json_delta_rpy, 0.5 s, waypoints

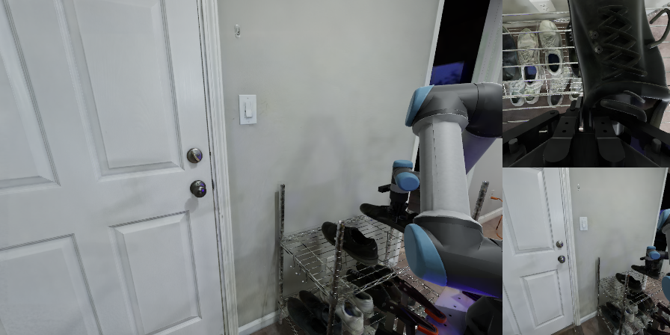R 412 -503 -23, -1 -5 -100, -27 -96 5, 8. Camera 45 625 524, 80 -54 -26, -57 -82 -3

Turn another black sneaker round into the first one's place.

{"arm": {"position": {"x": 27.3, "y": 27.7, "z": -1.2}, "rotation": {"roll": 0.4, "pitch": -0.1, "yaw": -29.1}, "grip": 0.00}}
